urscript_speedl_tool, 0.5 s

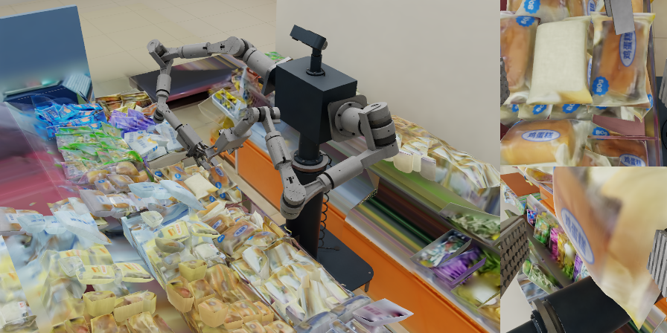R -147 1143 1664, 65 53 -55, -31 84 44, 62. L -115 1006 1544, -39 78 50, 82 4 57, 79. Camera 1274, 0 56 83, 100 0 0

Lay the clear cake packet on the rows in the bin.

speedl(in_tool([-0.006, 0.004, -0.055, -0.01, 0.00, 0.01]), a=5) # right
rq_move(56) # right
speedl(in_tool([0.000, 0.000, 0.000, 0.00, 0.00, 0.00]), a=5) # left
rq_move(0) # left
